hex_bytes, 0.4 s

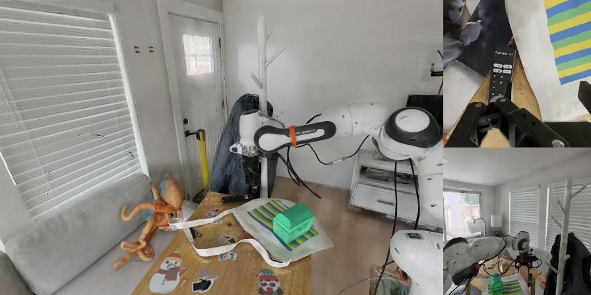R 99 526 827, 0 100 1, 23 1 -97, 75. Camera 629, -2 37 93, 100 6 0

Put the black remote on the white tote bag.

72066B8868057FB8B0330
